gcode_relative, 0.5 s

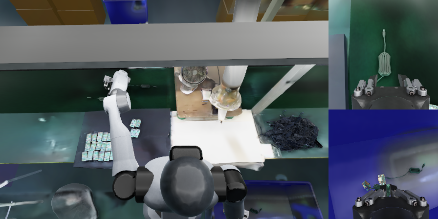R -195 -546 326, 18 -29 -94, -29 -93 24, 8. L 665 492 817, 10 54 -83, 99 -13 3, 49. Camera -37 57 1927, 45 0 -89, -2 -100 -1

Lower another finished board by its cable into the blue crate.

T1 G91 G1 X-0.1 Y0.2 Z-0.2 A0.0 B0.0 C0.0 S43.7
T2 G91 G1 X-1.3 Y10.4 Z-4.1
